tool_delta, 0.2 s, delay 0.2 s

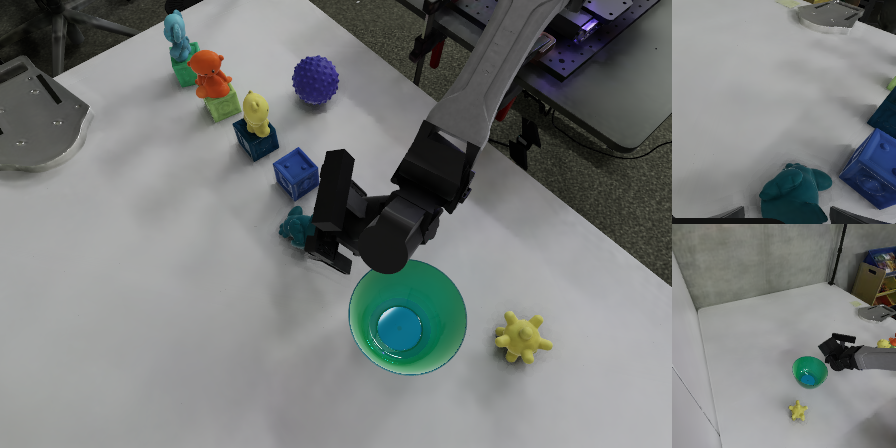R -34 584 278, -85 48 21, 18 -12 98, 72. Camera 627, -1 89 45, 100 1 0

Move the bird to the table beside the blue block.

R494501516500499499501
